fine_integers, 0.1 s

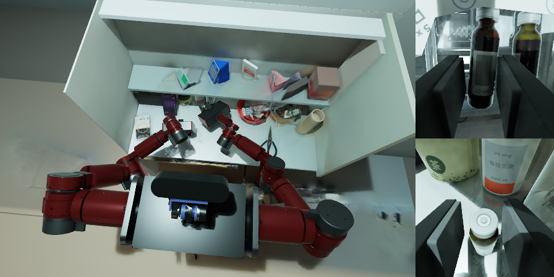R 592 20 49, 62 56 -56, 67 -74 1, 27. L 446 119 21, 22 -12 -97, 9 -99 14, 22. Camera -30 -34 1184, 36 2 -93, 9 -100 2
59176,2024,4940,-23405,-9130,-12502,2672,44558,11936,2068,29903,1630,3205,2201

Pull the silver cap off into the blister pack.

59171,2050,4950,-23396,-9128,-12493,3230,44558,11939,2048,29904,1629,3204,2043
